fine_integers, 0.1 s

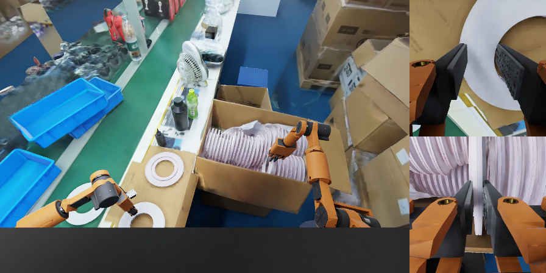R 546 -347 61, 16 0 -99, -22 -97 -4, 8. L 300 311 58, -1 1 -100, -67 -75 0, 31. Base. Camera 59 0 924, 59 0 -81, 0 -100 0
54627,-34666,6076,-30917,3516,-2485,827,29964,31140,5819,-29320,11182,149,3125,0,0,0

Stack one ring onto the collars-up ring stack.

55545,-34803,10561,-30611,3280,-1913,0,31015,28888,8401,-29732,9988,210,2406,0,0,-3
